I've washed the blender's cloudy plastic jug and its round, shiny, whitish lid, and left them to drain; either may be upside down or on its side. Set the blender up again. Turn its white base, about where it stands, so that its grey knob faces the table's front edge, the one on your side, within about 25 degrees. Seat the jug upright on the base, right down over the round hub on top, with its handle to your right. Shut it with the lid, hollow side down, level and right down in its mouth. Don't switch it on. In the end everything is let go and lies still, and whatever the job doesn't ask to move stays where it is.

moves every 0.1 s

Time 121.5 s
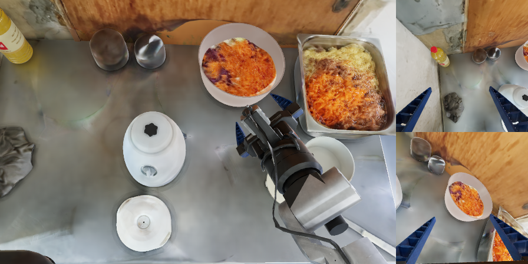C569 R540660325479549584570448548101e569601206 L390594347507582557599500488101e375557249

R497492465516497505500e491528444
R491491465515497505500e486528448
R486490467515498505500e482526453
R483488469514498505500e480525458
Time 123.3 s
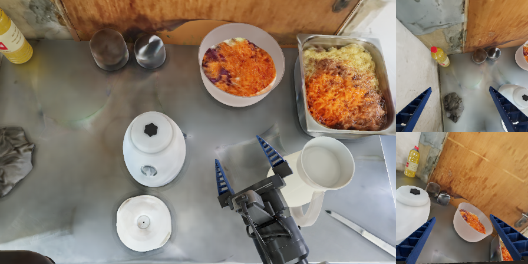C569 R527652299463510592577448537101e557618173 L390594347507582557599500488101e375557249

R496533481490497516500e508482508
R501536476489499518500e509479510
R508539472488502519500e510478513
R516540468488505518500e510478516
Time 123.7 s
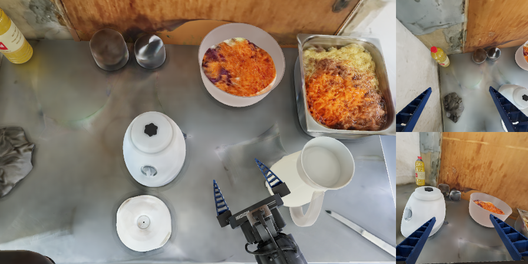C569 R529665289460513591588478542101e560610178 L390594347507582557599500488101e375557249

R524540463488508517500e510478518
R533539459488511514500e509479519
R540535456488513510500e509480520
R544530454488513506500e508482521
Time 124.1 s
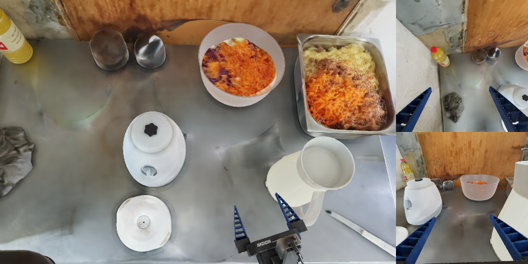C569 R544678273473520594596501527101e564602185 L390594347507582557599500488101e375557249

R545526453489513502500e507485521
R544520454491512500500e506489519
R540513458492510498500e505491517
R534508465493508496500e504492515
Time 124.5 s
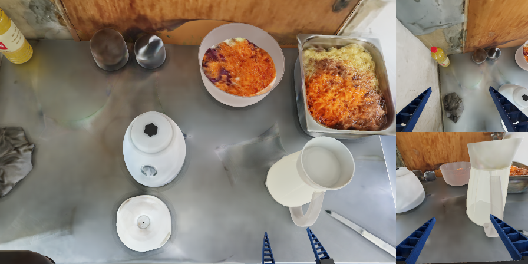C569 R563684257490531595599503510101e566597192 L390594347507582557599500488101e375557249

R524504474495506496500e503495512
R514503485496503497500e502497507
R505502494e501498503
R501501498
